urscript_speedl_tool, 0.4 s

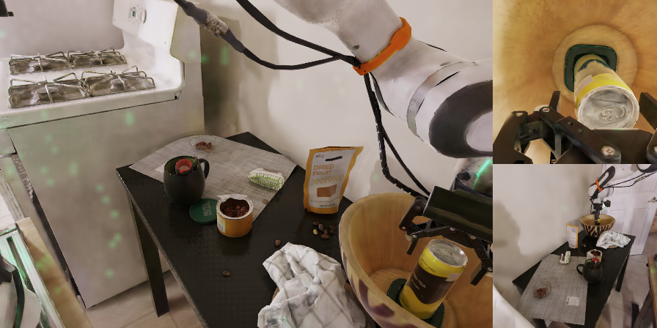R 331 381 309, 0 100 0, -79 0 61, 88. Camera 508, 2 54 84, 100 -4 0

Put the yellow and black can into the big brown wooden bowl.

speedl(in_tool([0.001, 0.000, -0.111, 0.00, 0.00, 0.00]), a=5)
rq_move(1)
